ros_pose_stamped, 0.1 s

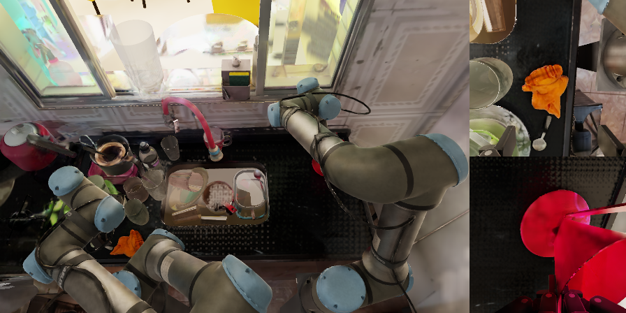R 509 -383 225, -35 -34 -87, 15 -94 31, 6. L 199 393 277, -9 -1 -100, -99 -5 9, 88. Camera -115 -31 1179, 55 1 -84, -2 -100 -2
right_pose: {position: {x: 0.5088, y: -0.3829, z: 0.2252}, orientation: {x: 0.967, y: 0.043, z: -0.186, w: 0.168}}
right_gripper: {position: 0.0055}
left_pose: {position: {x: 0.1986, y: 0.3925, z: 0.2770}, orientation: {x: 0.725, y: -0.688, z: -0.029, w: 0.033}}
left_gripper: {position: 0.0876}

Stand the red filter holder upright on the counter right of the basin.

right_pose: {position: {x: 0.5081, y: -0.3834, z: 0.2226}, orientation: {x: 0.967, y: 0.042, z: -0.187, w: 0.167}}
right_gripper: {position: 0.0000}
left_pose: {position: {x: 0.1986, y: 0.3926, z: 0.2770}, orientation: {x: 0.725, y: -0.687, z: -0.029, w: 0.032}}
